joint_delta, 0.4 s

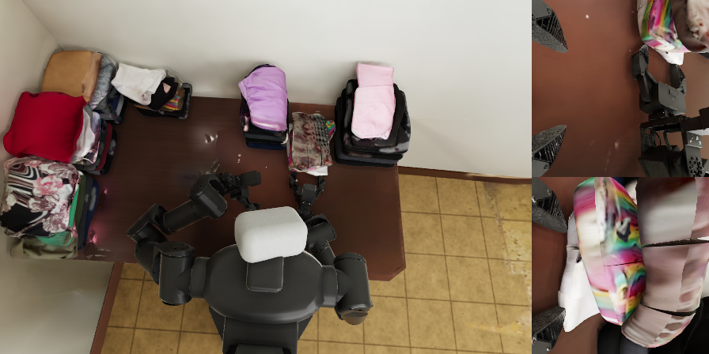R joints 13 -15 23 -113 -19 18 -36, 479 -170 3, 92 -13 -37, -14 -99 0, 92. L joints -25 40 -42 -139 -3 77 -58, 342 37 66, 10 -56 -82, -98 -18 0, 92. Camera 1 5 1294, 32 1 -95, 6 -100 1

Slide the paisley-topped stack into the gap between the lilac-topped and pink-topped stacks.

R369506504583442544498500 L501497500501497500499500
